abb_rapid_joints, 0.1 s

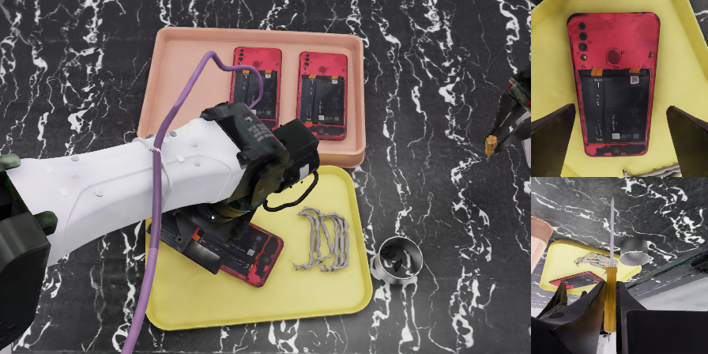R joints -8 112 104 -90 -9 48, 319 -298 155, -12 16 -98, -83 -55 1, 10. L joints -52 114 84 -70 -22 -117, 243 57 42, 20 37 -91, 89 -45 2, 90. Camera -6 -7 710, 44 0 -90, 1 -100 0
T_ROB_R: MoveAbsJ [-8.0,112.0,104.4,-90.3,-8.7,48.0], vmax, fine, tool0;
T_ROB_R: g_MoveTo 10.5;
T_ROB_L: MoveAbsJ [-51.7,114.2,84.3,-70.3,-22.4,-117.3], vmax, fine, tool0;
T_ROB_L: g_MoveTo 89.7;

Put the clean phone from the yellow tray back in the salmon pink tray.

T_ROB_R: g_MoveTo 0.0;
T_ROB_L: MoveAbsJ [-51.4,116.0,82.6,-68.2,-22.2,-117.4], vmax, fine, tool0;
T_ROB_L: g_MoveTo 90.2;
